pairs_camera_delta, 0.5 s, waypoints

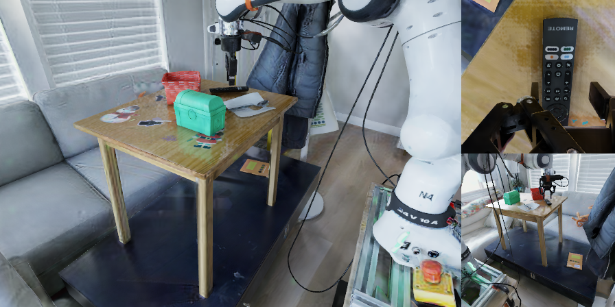R 0 -285 1063, -1 86 51, 13 51 -85, 56. Camera 361, 1 -85 -52

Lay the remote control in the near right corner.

position x=-4 y=+31 z=+23 rotation rx=+0.3 ry=+0.5 rz=+0.8 grip=-1
